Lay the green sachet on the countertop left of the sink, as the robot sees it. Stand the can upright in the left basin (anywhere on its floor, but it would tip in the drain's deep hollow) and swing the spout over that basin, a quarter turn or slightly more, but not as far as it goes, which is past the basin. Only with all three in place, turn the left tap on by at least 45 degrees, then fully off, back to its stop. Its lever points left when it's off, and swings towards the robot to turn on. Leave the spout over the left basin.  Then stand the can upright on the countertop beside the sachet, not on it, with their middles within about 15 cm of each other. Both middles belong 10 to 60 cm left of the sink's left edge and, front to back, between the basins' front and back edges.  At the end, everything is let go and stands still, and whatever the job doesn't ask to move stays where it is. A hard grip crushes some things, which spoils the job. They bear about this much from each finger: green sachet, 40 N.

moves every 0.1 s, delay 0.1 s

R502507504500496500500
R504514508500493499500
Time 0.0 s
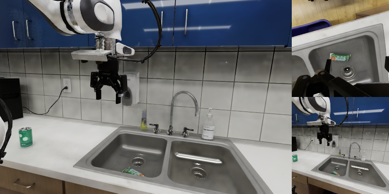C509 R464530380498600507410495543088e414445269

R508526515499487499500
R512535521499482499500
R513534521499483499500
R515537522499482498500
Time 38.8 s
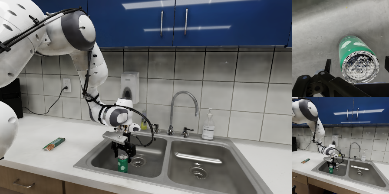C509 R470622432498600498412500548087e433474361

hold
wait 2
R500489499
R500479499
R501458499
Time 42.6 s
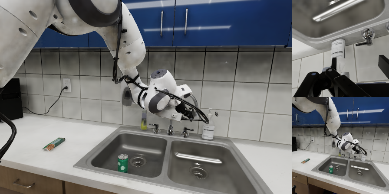C509 R558559441552567553427502568071e459466340

R549496537509500494500
R547498538508500494500
R536501533506500495500
R530504533505499497500
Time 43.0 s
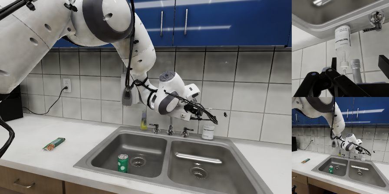C509 R570556447555561557428501569071e465472342

R525505532504499498500
R523505530503499498500
R521505527
R519506525
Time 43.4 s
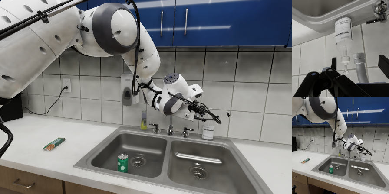C509 R575556452556559558428500569071e468478344

R517507522
R515507521
R513507520
R512507520
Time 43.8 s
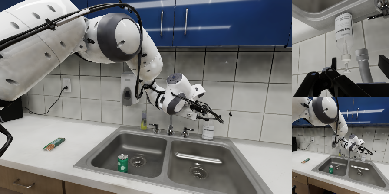C509 R578555455556559559428500569071e470481346

R511508519
R509508517
R506508515
R504508513
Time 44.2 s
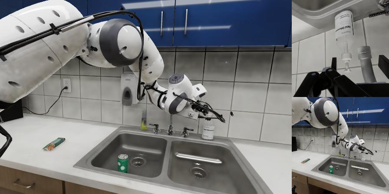C509 R580555457556558559428500569071e471484347

R503508512
R503508512
R503508511
R503506510
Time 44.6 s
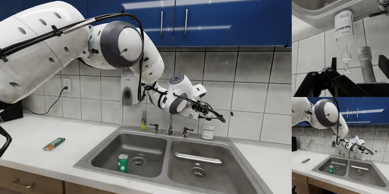C509 R581556458556558559427500569071e471485348

R502504508
R502501505
R502498502
R501497499
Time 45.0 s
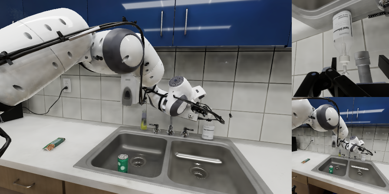C509 R581558460556558559427500569071e471488349

R500497498
R499499498
R498500498
R498500498
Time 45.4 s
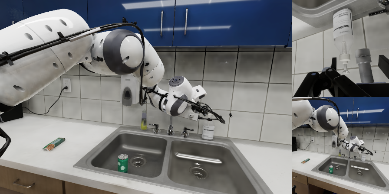C509 R581557460556558559427500569071e472488349

R498500498
R498500498
R498500498
R498500498
R498500498
R498500498
R498500498
R498500498
R498500498
R499499498
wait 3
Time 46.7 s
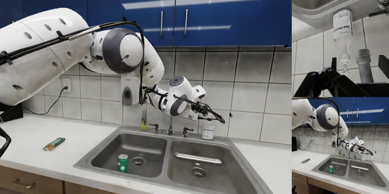C509 R581557460556558559427500569071e471487349

hold
hold
hold
R497500503501500500460
R495500504501500500460
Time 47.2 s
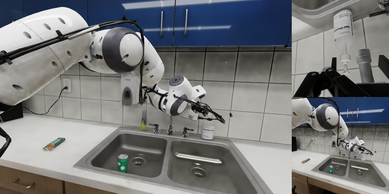C509 R581557459556558559427500569068e471487349

R494499504501500500460
R496499503500500500460
R497498502500500499460
R498499502500500499463
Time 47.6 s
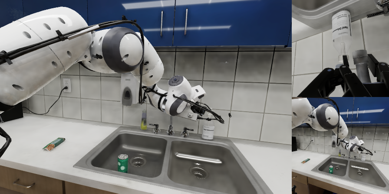C509 R580557460556558559427500568027e471487349

R498499501500500499473
R500499500500501499477
R500499500500501499477
R489499494500501499477
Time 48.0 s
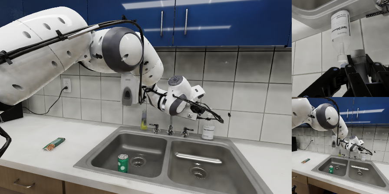C509 R580557460556558559427500568024e471486349

R478499488
R465499482
R455499479
R453499480
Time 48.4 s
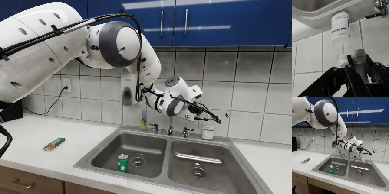C509 R575557457557557559428501569023e468482348

R448499482
R445499484
R447499487
R445498492
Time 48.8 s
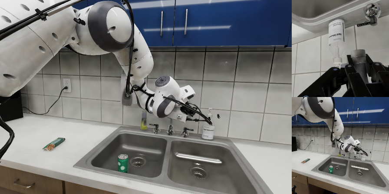C509 R563557452557557559428501569023e462474346

R443498495
R447498498
R446498502
R445498506
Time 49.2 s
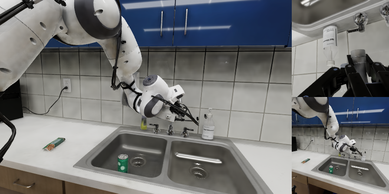C509 R549557450557558559428501569023e454468346

R450498508
R450498512501499500514
R450498516500499500508
R454498517500499499508
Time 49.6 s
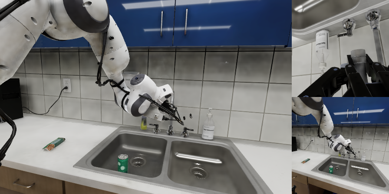C509 R535557453556558559428499569031e445465348

R456497520
R459496523
R466496523
R468497528
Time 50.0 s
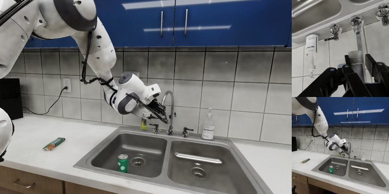C509 R521557458556558559428498569031e436464351

R471499531
R475501533
R484502531
R489502532499498497500
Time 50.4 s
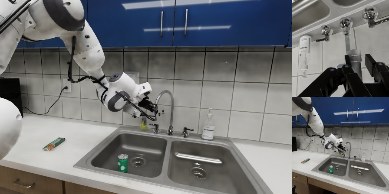C509 R512556462556558559428498570031e427465353

R493502531499498497500
R495502530
R495501530
R495501529500498497500
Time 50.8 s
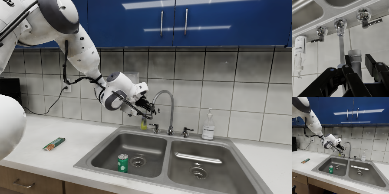C509 R509556466556559559428499570031e422467356

R495501528500498497500
R495501526
R495501526
R495501526
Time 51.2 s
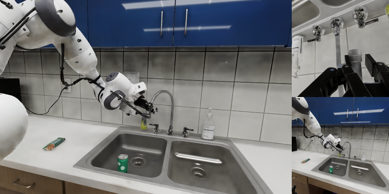C509 R507556469556559559428499570031e419469358

R496501524
R497501521
R499501519
R500501517
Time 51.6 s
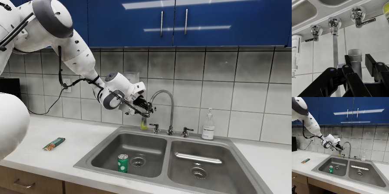C509 R506556471556558559428499569031e417471359

R500501517
R500501517
R499501516
R499499513
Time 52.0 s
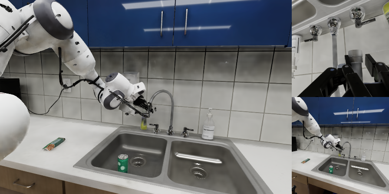C509 R506557473556558559428500569031e416472360

R499498509
R500497504
R501497501
R501498498
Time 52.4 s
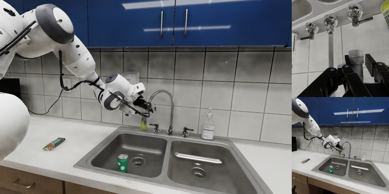C509 R506557476556557560427501568031e416474362

R500499497
R500500497
R500500497
R500500497
R499500497
R499500497
R499500497
R499500497
R499500497
R499500497
R499499498
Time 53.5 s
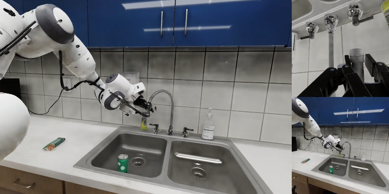C509 R506557475557557560427501568031e416474362

R499499499
hold
hold
hold
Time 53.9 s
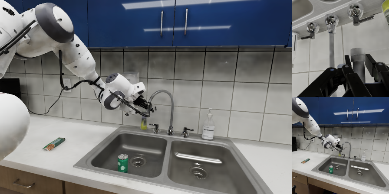C509 R506556475556557560427500569031e416474361

hold
hold
R491503493500500500525
R484506485500500500525
R474510476502501501521
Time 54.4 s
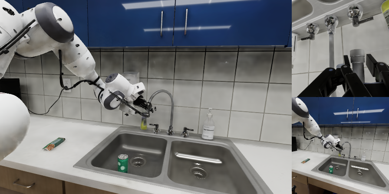C509 R505558474556558559427500568044e416473360

R469511471503502501512
R474508474503502501500
R480510483507505504500
R485513492511508506500
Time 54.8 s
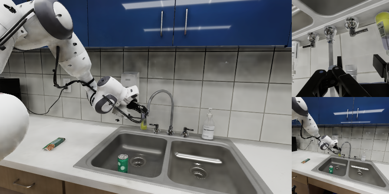C509 R496562467555558560428497570056e416470358

R490518503515511509500e505512510
R495523511517513510500e504522518
R498526518519515511500
R500530522520515511500
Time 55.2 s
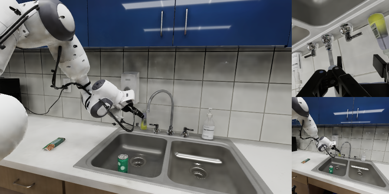C509 R491567467555557561437479575056e418471359

R502531528521515511500
R505531530522515511500
R508530532522515511500e502549530
R510529533523515511500e499551529
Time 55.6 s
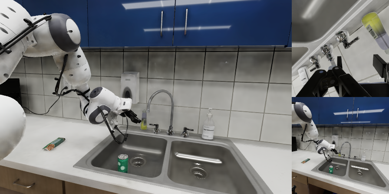C509 R488574472555555563453458578056e419478364

R513527534523514511500
R515524534523514511500
R520521535523513511500
R524519535523513511500
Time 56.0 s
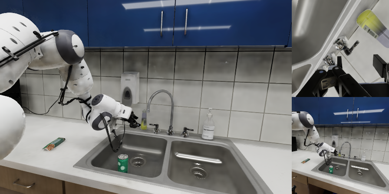C509 R489581479556551565472439574056e420487369

R529517535523513511500
R531517535523513511500
R530517536523512512500e511559516
R528519536524512513500e511561515
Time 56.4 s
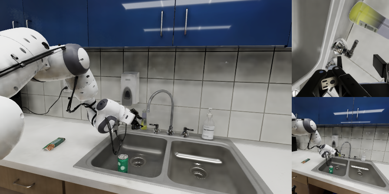C509 R496584486558547567490423563056e423497373

R526520536522511513495
R524521536521509512495
R525520536517507508500
R525520535513505506500e503571506
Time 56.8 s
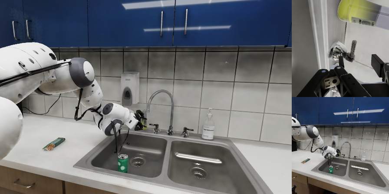C509 R503587494559543568507413549051e426509376

R518516528509503503500
R512515528507501500500
R505515527506499499500
R502514527505498499500
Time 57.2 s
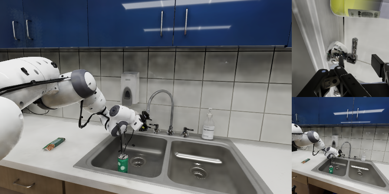C509 R511589498561543567512412545051e426520377

R498513524504497498500
R498513521504498498500e494551496
R496512520504498498500
R494513520503498498500
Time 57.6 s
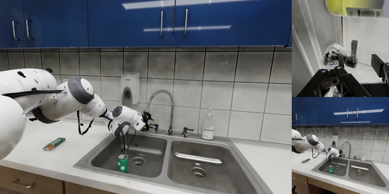C509 R514590502561542567512411544051e425529376

R491514520503497498500
R490515519503497499500e505538493
R490516518503496499500
R490514516502496499500
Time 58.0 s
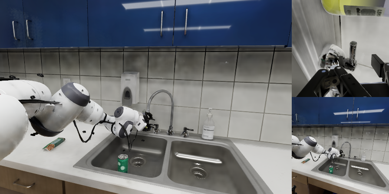C509 R516591504562541567512411543051e423536376

R489512515502496499500
R488510514502496500500
R487510513501497500500
R487510512501497500500
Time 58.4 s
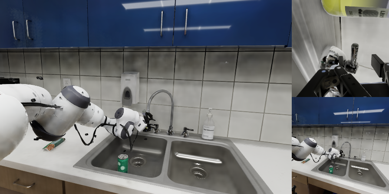C509 R516592505561540568512410543051e425539375

R487510511501497499500
R487510509501497499500
R489509506
R494503504
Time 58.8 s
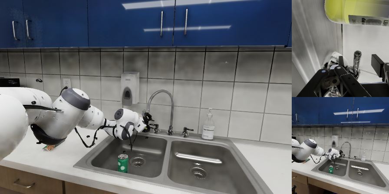C509 R513595507560540569510410543051e425541374

R498497502
R502494501
R503494499
R503496499
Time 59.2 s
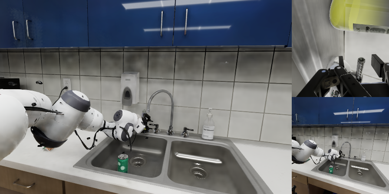C509 R513595508559539570509410543051e425543374

R502498498
R502498498
R502498498
R501499498
R501499499
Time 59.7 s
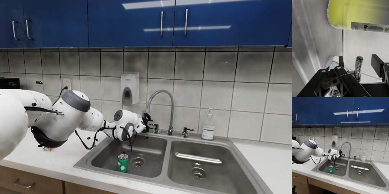C509 R513594508560539570509410542051e426543374

hold
hold
hold
hold
hold
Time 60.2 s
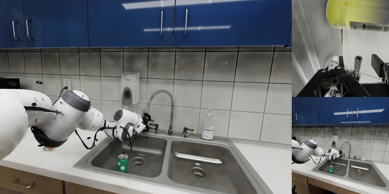C509 R513594508560539570510410542051e426543374

hold
hold
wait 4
R499500500500500500460
R499500499500500500460
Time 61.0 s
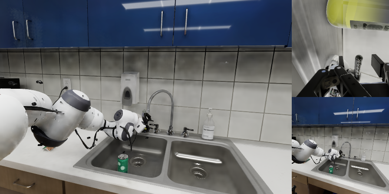C509 R513594508560539570510410542047e426542374

R499500499500500500460
R499500499500500500464
R499499500500500500474
R500499500500500500484
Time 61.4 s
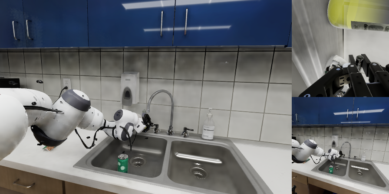C509 R513594508560539570510410542013e425542374

R500500499500500500488
R500500500500500500488
R500500497498498497488
R500501495495495494490
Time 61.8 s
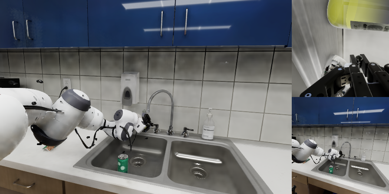C509 R513594508560539570509410543013e426540375

R501501490491492490490
R502502488488490488490
R505503486486489486490
R507504484485489485490
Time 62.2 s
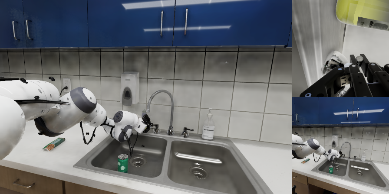C509 R513594505558538572495413550013e430535375

R508505483484489483514
R510505481484489482508
R510505482487492485507
R512506481488493486500
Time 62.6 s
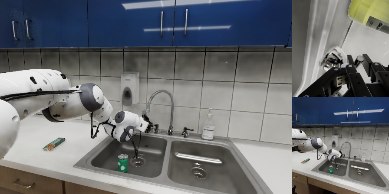C509 R512594504555538575475423558021e434528376

R515505481487493486500
R516505482486493484500e500488500
R518506481485493483500e499490500
R519506481484493482500
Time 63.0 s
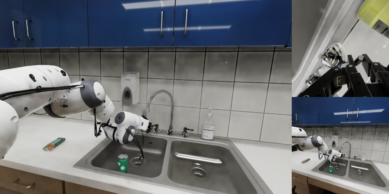C509 R512594502553538576458434562021e435524376

R519506481484493482500
R519507481484492482500
R519507481484492481500
R519507482488495486500
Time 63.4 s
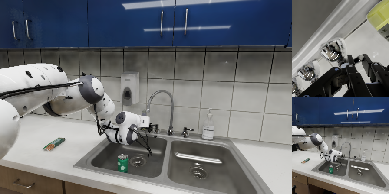C509 R512593501552538577440451564021e434523376

R519508484492499491500
R518508485494501495500
R518508486496502497500
R518508487496503498500
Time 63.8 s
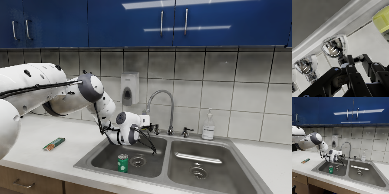C509 R512593500552538577436458564021e434522376

R518508487497503499500
R517507488497503499500
R514506492
R507503497
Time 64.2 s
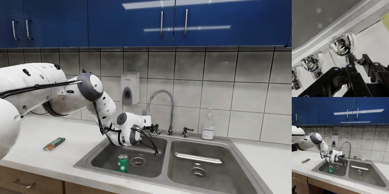C509 R517595497554539575436462566021e434522376

R501501502
R498501503
R498500504
R495499506502500502514
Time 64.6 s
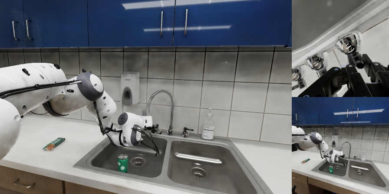C509 R517595496554540574437461567021e434522376

R491498508503501503514
R486495513506503506511
R481492517508505508500
R482491518511506512500
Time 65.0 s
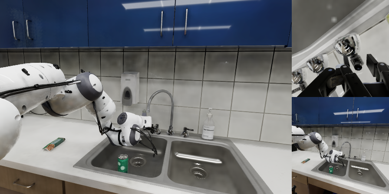C509 R515595498555541573441456568035e433522376

R485491517513507514500
R491492514514509515500
R495492512515510516500
R496492513516510517500
